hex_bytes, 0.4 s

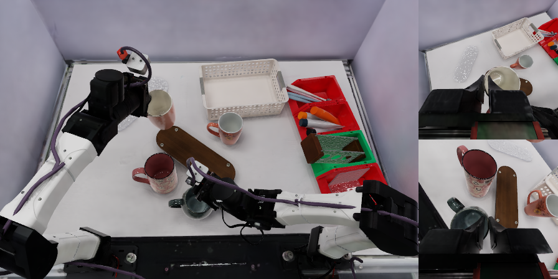R -22 841 346, -66 48 58, 55 -21 81, 10. L -170 670 539, 31 42 86, 94 0 -34, 9. Camera 946, 0 86 52, 100 0 0

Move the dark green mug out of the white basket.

7847CD86B81F741895FFF800800800800800800FFF
